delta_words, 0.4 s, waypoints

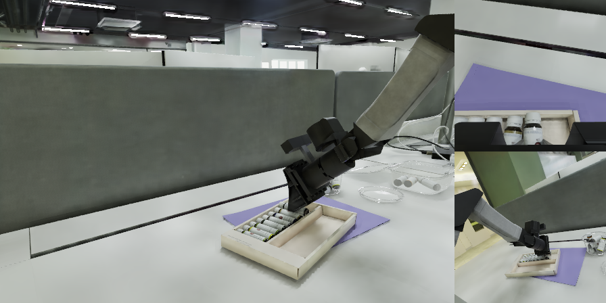R 163 302 697, -56 62 54, 68 -1 73, 19. Camera 330, -1 21 98, 100 3 0

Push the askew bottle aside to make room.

R right 1 down 4 near 8 tipnear 2 close 12
